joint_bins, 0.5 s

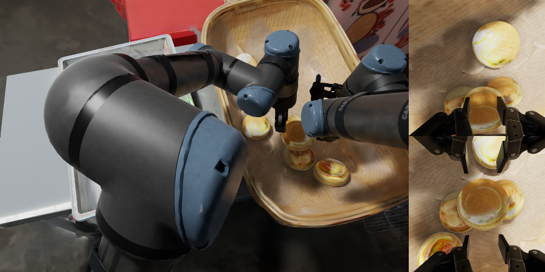R joints -84 -111 -127 -33 95 -70, 470 -363 125, -1 9 -100, 96 -26 -4, 48. L joints -122 -135 -84 -49 76 -108, 499 -252 124, -10 -22 -97, 96 -27 -4, 45. Camera 72 -11 894, 45 0 -89, -2 -100 -1

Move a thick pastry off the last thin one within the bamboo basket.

127 126 127 131 128 127 140 127 126 129 129 128 127 130
